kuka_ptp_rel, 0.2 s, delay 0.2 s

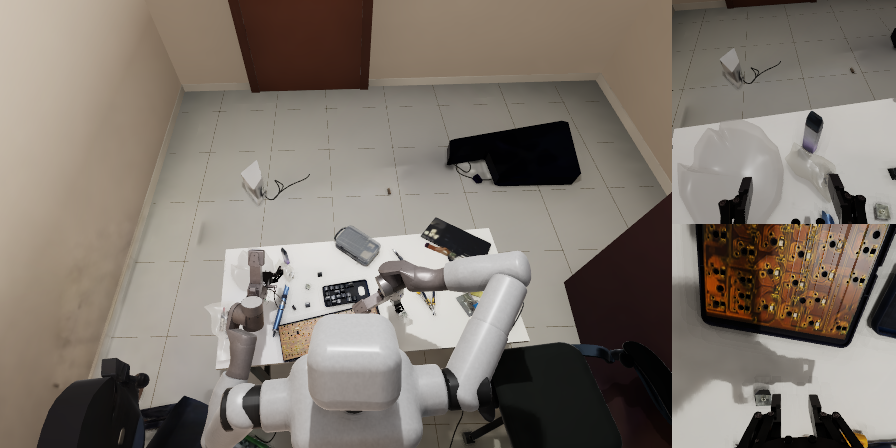R joints 101 37 -131 -113 24 49 47, 334 -191 40, 5 -17 -98, 95 30 0, 26. L joints 7 25 5 -125 -37 57 20, 472 243 131, 82 -10 -57, -12 -99 -1, 70. Camera -116 24 1296, 54 -2 -84, -8 -100 -2

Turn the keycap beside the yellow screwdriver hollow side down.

R: PTP_REL {A1 0.42, A2 0.68, A3 -1.14, A4 -1.30, A5 -1.07, A6 0.15, A7 -0.33}
R: GRIP(24.3)
